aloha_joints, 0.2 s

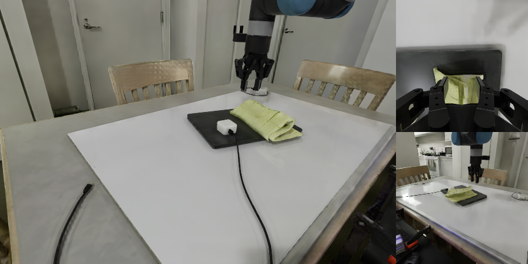R joints -201 -63 97 -123 -90 -1, 623 -97 118, 0 0 -100, -34 -94 0, 42. Camera 193 511 307, 66 -59 -46, -64 -76 5
[-3.510, -1.105, 1.691, -2.153, -1.572, -0.024, 0.49]

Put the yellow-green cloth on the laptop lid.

[-3.512, -1.236, 1.822, -2.155, -1.573, -0.026, 0.89]
